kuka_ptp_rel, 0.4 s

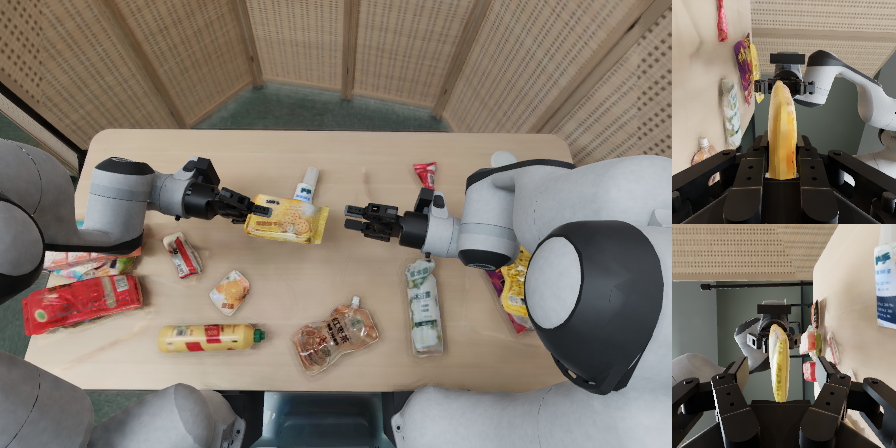R joints -23 13 11 -153 91 95 -119, 404 -77 193, 24 97 -4, -2 -4 -100, 61. L joints 31 26 -17 -130 -60 86 17, 414 107 200, -23 -97 -3, 2 -4 100, 18. Camera 107 -33 903, 37 -2 -93, -2 -100 1

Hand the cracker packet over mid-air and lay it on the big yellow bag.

R: PTP_REL {A1 -1.30, A2 0.76, A3 -1.24, A4 -0.69, A5 -1.79, A6 -2.66, A7 -1.30}
R: GRIP(60.7)
L: PTP_REL {A1 -0.19, A2 -0.98, A3 -0.45, A4 -1.74, A5 -0.76, A6 0.09, A7 0.63}
L: GRIP(0.1)
